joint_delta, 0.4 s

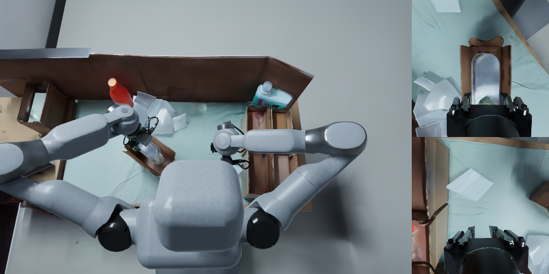R joints -127 -44 88 133 -14 8 -65, 328 -114 255, 21 2 -98, -9 100 1, 29. L joints 108 35 -69 -123 -21 16 64, 344 221 272, 1 -1 -100, -80 60 -1, 54. Camera -4 -40 1395, 32 -1 -95, -1 -100 1

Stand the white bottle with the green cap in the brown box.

R500500500500500500500501 L635540531525549528381459
